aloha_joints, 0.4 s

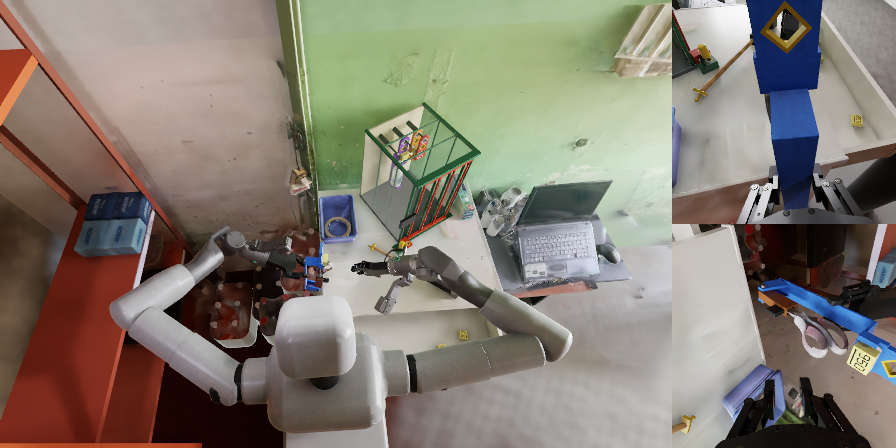R joints -45 100 47 -129 -6 -29 32, 335 -103 187, 27 71 -66, 4 67 74, 23. L joints -112 54 128 -99 -77 -2 -58, 364 66 140, -17 -85 -49, -99 15 7, 30. Camera -133 -25 1241, 52 -1 -85, -5 -100 -1
[-1.951, 0.946, 2.236, -1.720, -1.336, -0.029, -1.005, 0.41, -0.787, 1.737, 0.828, -2.254, -0.107, -0.499, 0.558, 0.32]

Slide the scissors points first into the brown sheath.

[-1.878, 0.958, 2.229, -1.649, -1.312, -0.200, -1.065, 0.00, -0.787, 1.737, 0.828, -2.254, -0.107, -0.499, 0.558, 0.33]
